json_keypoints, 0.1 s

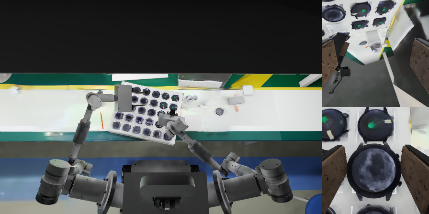R 402 -60 96, 57 -10 -82, -18 -98 -1, 47. L 466 120 192, 18 -82 -54, 95 1 31, 64. Camera 13 31 1369, 32 -2 -95, 0 -100 2
{"right": {"points": [333.8, -48.8, 193.5, 408.5, -27.2, 96.1, 396.1, -93.5, 95.2]}, "left": {"points": [444.3, 218.8, 257.8, 506.1, 120.7, 205.4, 425.7, 120.2, 179.6]}}

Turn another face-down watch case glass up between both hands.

{"right": {"points": [333.4, -51.2, 184.9, 406.7, -34.5, 87.4, 397.4, -88.9, 86.7]}, "left": {"points": [445.0, 218.8, 258.8, 506.6, 121.0, 206.1, 427.1, 120.3, 180.6]}}
